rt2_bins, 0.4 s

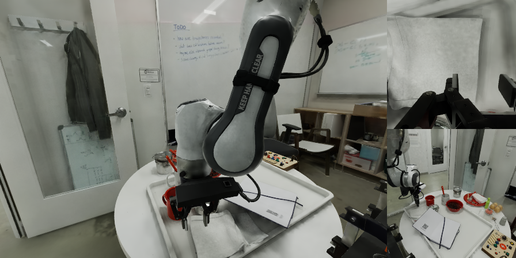R 448 312 76, -1 1 -100, 27 96 0, 50. Camera 132 481 442, 85 -46 -25, -48 -88 -3

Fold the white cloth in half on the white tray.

0 129 129 122 128 128 128 103
